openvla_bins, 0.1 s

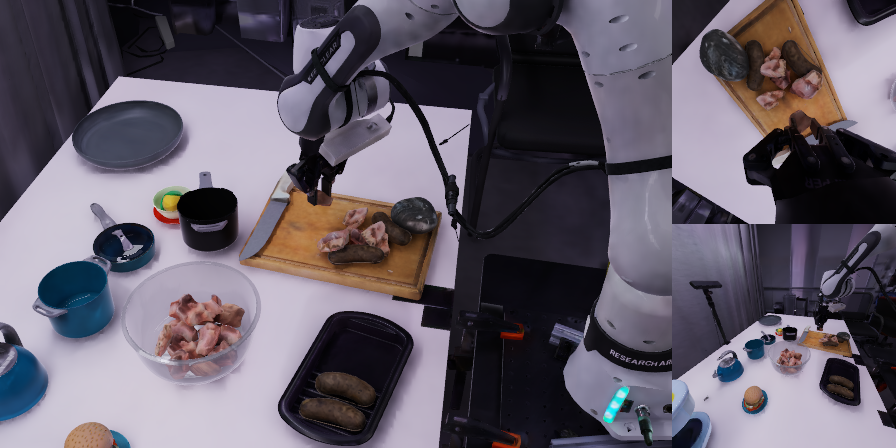R -30 -55 1358, -2 75 66, -73 44 -52, 31. Camera 970, 0 -75 -66

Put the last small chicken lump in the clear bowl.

122 128 118 128 128 128 0
